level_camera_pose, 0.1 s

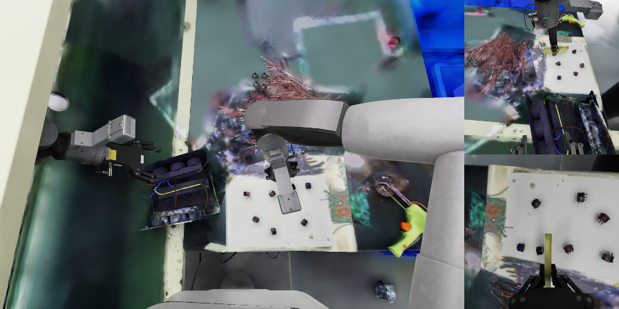R 139 768 176, 28 94 -18, -95 25 -16, 10. L -199 683 200, 67 74 4, 10 -4 -99, 65. Camera 848, -1 95 31, 100 1 0
R535692294528594482405525484010 L450671300567574504510496401065

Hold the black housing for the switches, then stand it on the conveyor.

R535693294529594482405526485000 L450671302566575504515492402066
